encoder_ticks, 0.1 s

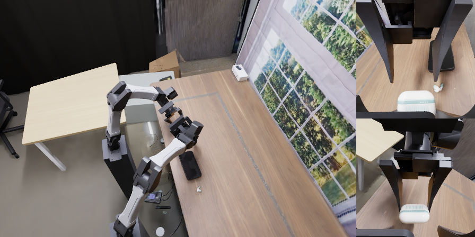R joints 35 131 113 -23 -50 -62, 421 178 128, -5 90 -43, 87 25 43, 73. L joints 18 108 73 -38 67 98, 416 237 100, 39 -84 -38, -88 -22 -41, 57. Camera 191 -502 1197, 16 57 -80, 96 -27 0
2451,3542,3331,1787,1479,1338,73,2250,3272,2874,1612,2808,3164,57

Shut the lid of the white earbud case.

2451,3548,3333,1789,1479,1337,74,2250,3272,2874,1612,2808,3164,16
